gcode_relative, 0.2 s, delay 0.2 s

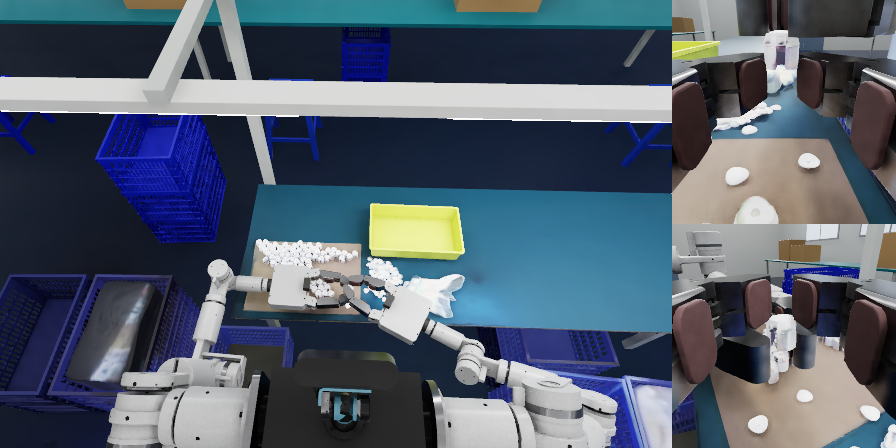R 462 2 129, 47 88 -1, 88 -47 -4, 22. L 455 -14 84, -3 -100 -2, -100 3 -2, 26. Camera -89 2 1332, 55 3 -83, 4 -100 -1

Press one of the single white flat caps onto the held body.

T1 G91 G1 X-0.3 Y-0.1 Z-0.3 A0.0 B0.0 C0.0 S22.2
T2 G91 G1 X0.0 Y0.0 Z0.0 A0.0 B0.0 C0.0 S25.1
